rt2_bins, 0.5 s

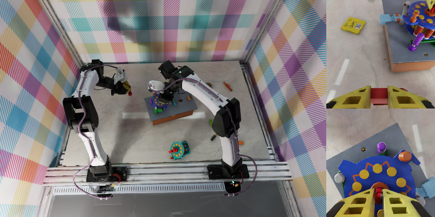R 341 24 176, 9 41 -91, 98 -21 1, 7. L 415 198 176, 11 -81 -58, -98 -18 6, 16. Camera -162 21 959, 49 -1 -87, -2 -100 -1

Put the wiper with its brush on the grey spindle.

0 128 128 127 128 128 128 255 117 118 145 113 124 115 255
